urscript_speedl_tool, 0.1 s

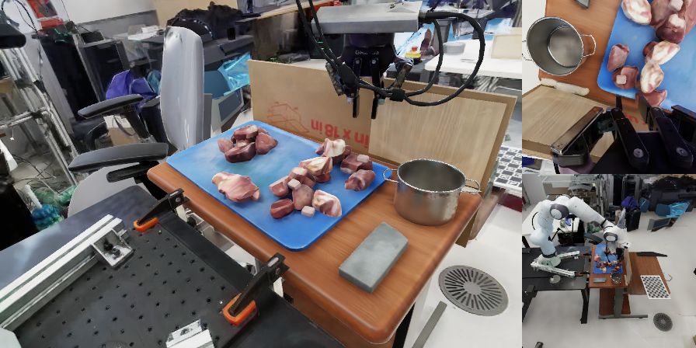R 163 225 531, 0 100 0, -88 0 47, 29. Camera 358, -6 54 84, 99 11 0

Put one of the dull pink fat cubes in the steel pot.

speedl(in_tool([0.000, 0.000, 0.000, 0.00, 0.00, 0.00]), a=5)
rq_move(168)
